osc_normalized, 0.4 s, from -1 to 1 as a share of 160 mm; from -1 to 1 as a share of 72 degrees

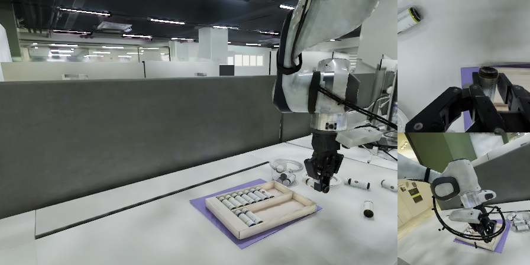R 453 -141 92, -3 0 -100, 14 99 0, 23. Camera 145 492 404, 81 -54 -23, -56 -83 -2

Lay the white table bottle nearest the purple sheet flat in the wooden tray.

[0.191, 0.627, -0.060, 0.015, 0.092, -0.004, 0.99]
